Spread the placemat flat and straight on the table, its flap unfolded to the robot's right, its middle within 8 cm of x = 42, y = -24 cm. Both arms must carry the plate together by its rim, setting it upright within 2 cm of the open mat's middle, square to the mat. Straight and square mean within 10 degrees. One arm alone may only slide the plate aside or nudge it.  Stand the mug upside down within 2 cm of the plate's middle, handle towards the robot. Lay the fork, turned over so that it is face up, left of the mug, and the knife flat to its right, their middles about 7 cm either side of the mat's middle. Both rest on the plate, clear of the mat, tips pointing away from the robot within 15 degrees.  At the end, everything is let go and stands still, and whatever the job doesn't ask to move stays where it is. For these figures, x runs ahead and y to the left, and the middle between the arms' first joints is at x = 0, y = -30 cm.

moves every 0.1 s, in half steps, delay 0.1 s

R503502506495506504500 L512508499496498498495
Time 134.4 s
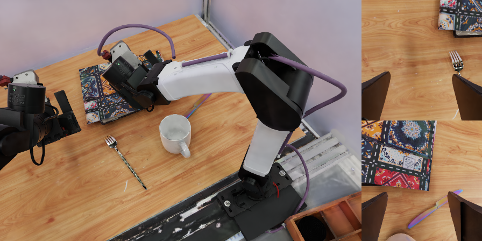C556 R476648383489553584580455539086 L419643340475568569593496538086

R507504513492514511500 L523516499493496496495
R513508530479532527500 L556536496481488492482
R516508545471548541500 L586550497473482490485
R514504558462562557494 L610556498468472487472
R514504558459570564494 L616562492466466486481
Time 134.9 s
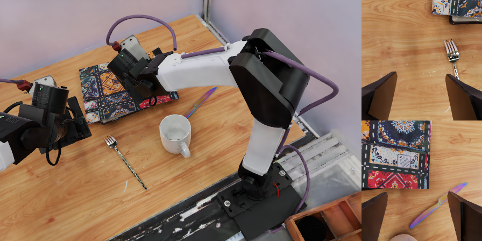C556 R480651388496561579589466531085 L428650339476576560592497540065

R515510552452572567493 L611568485464460487471
R515514547449572568500 L606572480461458488483
R515516544449574570495 L578576481469464490483
R511516542449574570500 L556580480477472492494
R508514543449574570495 L525566479485480494500
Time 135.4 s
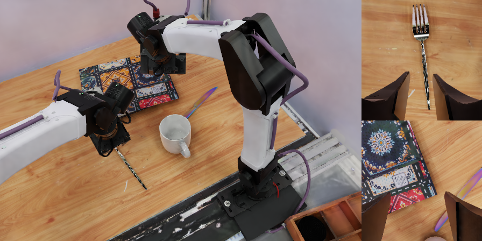C556 R486654400503579561599505490076 L451666338474589537584502555031

R506512544449574570500 L512548491493486496500
R504508543449574570495 L507526495498492499500
R503506545449574570500 L504516497
R500504546449574570494 L502510496
R499502547449574570500 L502508496
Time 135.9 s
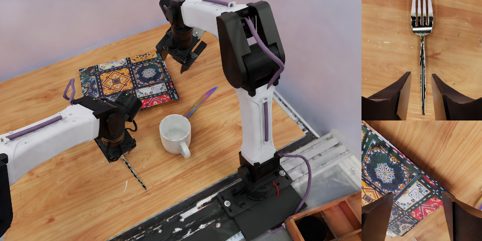C556 R492659411492593536575530441069 L453673337473591531580502561029

R497512544450570564495 L502508496
R494522540448566558500 L500508496
R483530523458546541500 L500508496
R476534507468530526500 L500504496
R471514495481514515500
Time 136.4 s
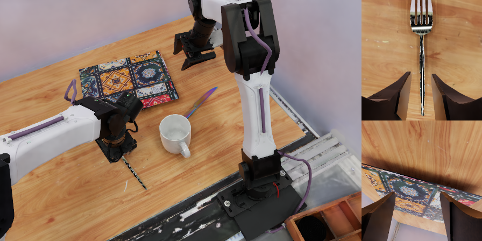C556 R495666420474595517536526410064 L453674336473591531579503561029

R475494496490506510500
R479484498496504507500 L496500500
R481484501497502505500 L496500500
R482484499 L496500500
R482484499 L496498500
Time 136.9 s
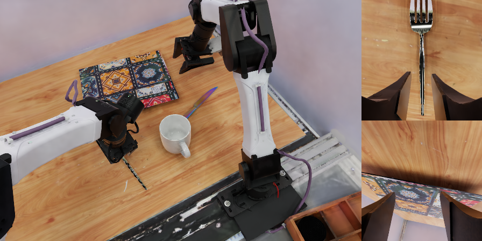C556 R494669419472595513531522407064 L453674336473591531579503561029

R484488500 L496498500
R489494499 L497498501
hold
R501504498
R503504499
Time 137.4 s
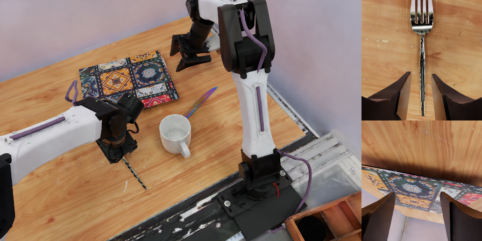C556 R491667419470595512530522407064 L453674336473591531579503561029

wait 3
L502504501
L504510502
L504516502
L505520503
L505518503
L507520504
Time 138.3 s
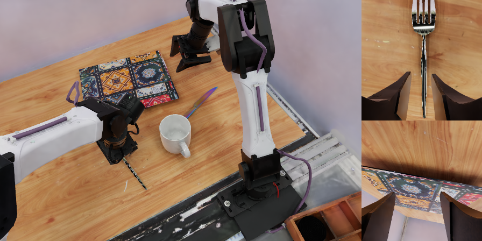C556 R491667419470595512530521407064 L453676336472591530579504561029

L507520504
L507520504
L507522504
L506522506
L508518507
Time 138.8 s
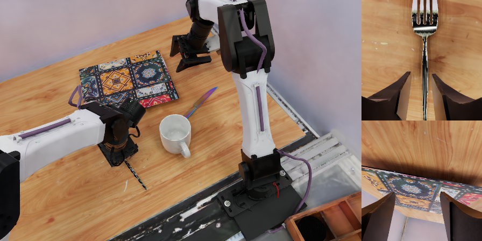C556 R491667419470595512530521407064 L453679335472591530579505561029

L508520507
L508520507
L506520506
L500500500500500500500
hold
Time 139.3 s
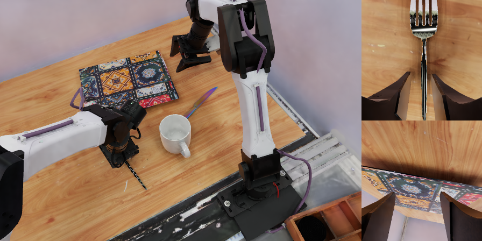C556 R491667419470595512530522407064 L453680335471591530579505561029

L500498500
L500496500
L501496498
L501494498
L501492498
L501492498
L505492503502500496500
L509492505505500496500
L509494505505500496471
L507494504503500495471
L507494504502500496482
L507494504502500496494
L506492497502510496494
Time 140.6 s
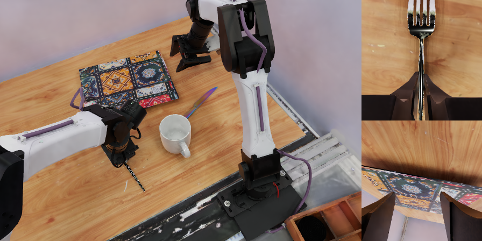C556 R491667419470595512530522407064 L453680335471591530579505561007

L506488489502522496494
L504482468502550496494
L501474448502578496494
L504472434500600496494
L512472436501614494494
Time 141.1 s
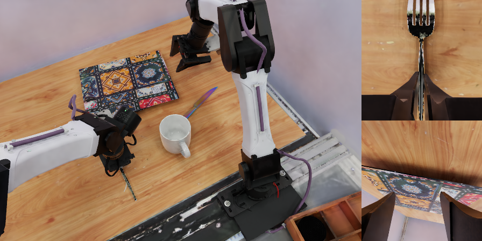C556 R491667419470595512530522407064 L450680329476591534589507545007

L522474451504616488494
L527480458507616488494
L531490476508592486494
L532498492509570487494
L531496505509544487494
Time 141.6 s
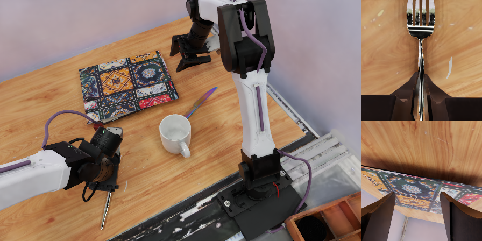C556 R491667419470595512530522407064 L447680316498593537599506489007

L527494510507528488494
L523490508506520489494
L521490507506514489494
L519490508506510489494
L519490508506508489494
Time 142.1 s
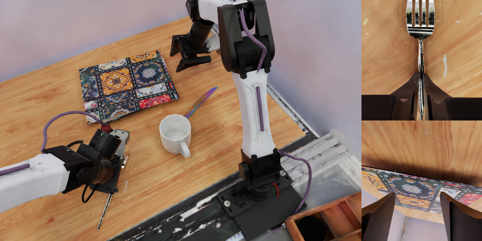C556 R491667419470595512530522407064 L449680316505592538597505476007

L516490509505506491494
L513490509504504493494
L509490509505502496494
L505490507
L502492505
